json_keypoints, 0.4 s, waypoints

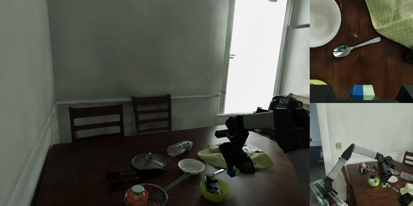R 347 -324 83, 29 -20 -94, -52 -85 2, 34. Camera 119 568 572, 60 -77 -22, -78 -62 3
{"arm": {"points": [313.1, -300.2, 195.1, 361.4, -300.6, 81.9, 333.2, -346.9, 83.1]}}

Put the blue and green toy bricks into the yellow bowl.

{"arm": {"points": [327.3, -269.2, 235.0, 367.9, -291.0, 123.7, 355.1, -306.4, 123.9]}}
